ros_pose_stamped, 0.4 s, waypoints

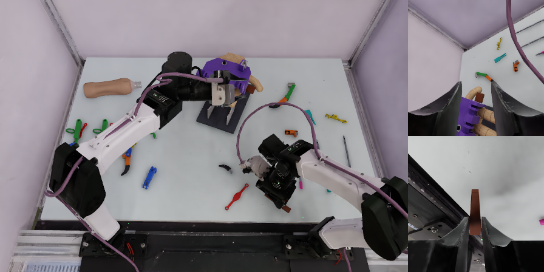R 125 -195 54, -9 15 -98, 82 -55 -16, 15. L 343 -66 332, 12 -99 -10, -77 -3 -64, 37. Camera -174 18 958, 51 2 -86, 2 -100 -1
right_pose: {position: {x: 0.1254, y: -0.1946, z: 0.0540}, orientation: {x: -0.879, y: -0.469, z: 0.007, w: 0.087}}
right_gripper: {position: 0.0148}
left_pose: {position: {x: 0.3433, y: -0.0663, z: 0.3322}, orientation: {x: 0.354, y: -0.653, z: 0.623, w: 0.247}}
left_gripper: {position: 0.0372}

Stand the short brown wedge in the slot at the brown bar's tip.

right_pose: {position: {x: 0.0939, y: -0.2027, z: 0.0563}, orientation: {x: -0.964, y: -0.154, z: 0.060, w: 0.206}}
right_gripper: {position: 0.0000}
left_pose: {position: {x: 0.3132, y: -0.1410, z: 0.2416}, orientation: {x: 0.333, y: -0.649, z: 0.539, w: 0.421}}
left_gripper: {position: 0.0375}
